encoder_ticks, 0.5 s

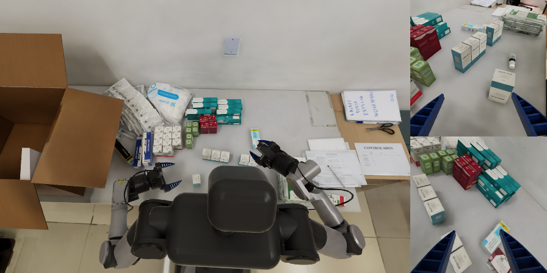R joints 7 -53 -3 -141 125 -56 67, 372 -188 236, 64 47 -61, 73 -61 31, 64. L joints 22 35 15 -103 -71 -73 1, 254 220 140, 40 -84 -37, -89 -45 6, 97. Camera -16 45 1218, 41 2 -91, 3 -100 -1
2128,1440,2014,449,3474,1415,2811,64,2296,2446,2220,871,1238,1221,2061,97

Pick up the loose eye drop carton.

2046,1442,2085,412,3527,1331,2855,64,2258,2474,2156,950,1294,1195,2159,96
